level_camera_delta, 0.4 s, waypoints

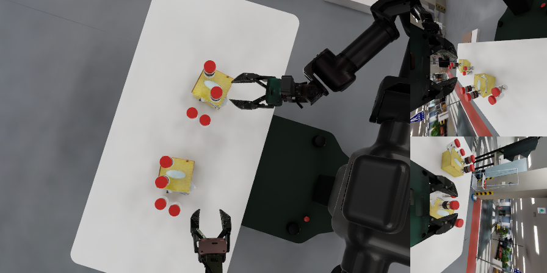R 89 1128 225, -94 32 10, 11 0 99, 55. L 16 1103 -156, -4 69 72, -100 -5 -1, 62. Camera 1372, 0 100 7, 100 0 0

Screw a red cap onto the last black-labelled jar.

done
